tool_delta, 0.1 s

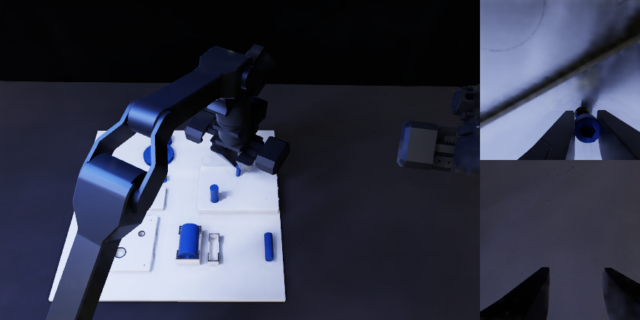R 314 493 441, 13 71 69, 98 0 -18, 27. L -6 655 556, 5 99 10, 87 0 -48, 9. Camera 705, 0 76 65, 100 0 0

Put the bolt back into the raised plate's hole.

R500500500500500500501 L501500503500502500494
